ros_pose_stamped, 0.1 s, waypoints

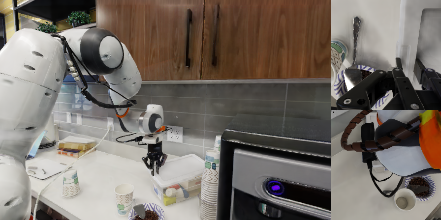R 580 41 144, -2 -2 -100, 87 -49 -1, 22. Camera -63 -418 548, 84 53 -11, 53 -85 2
pose: {position: {x: 0.5805, y: 0.0407, z: 0.1445}, orientation: {x: 0.863, y: 0.505, z: -0.014, w: 0.003}}
gripper: {position: 0.0217}

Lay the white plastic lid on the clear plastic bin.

pose: {position: {x: 0.5856, y: 0.0392, z: 0.1422}, orientation: {x: 0.867, y: 0.498, z: -0.014, w: 0.008}}
gripper: {position: 0.0000}
